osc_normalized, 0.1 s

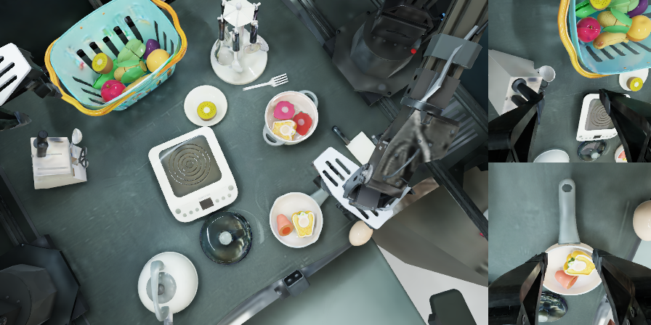R -191 -157 91, 0 1 -100, -99 -10 0, 46. L 216 180 219, 13 -19 -97, -2 -98 19, 60. Camera -123 13 716, 13 -10 -99, -58 -81 1

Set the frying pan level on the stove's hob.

[-0.001, 0.003, -0.013, 0.004, 0.002, 0.000, -0.47, 0.000, 0.000, 0.000, 0.000, 0.000, 0.000, -0.99]
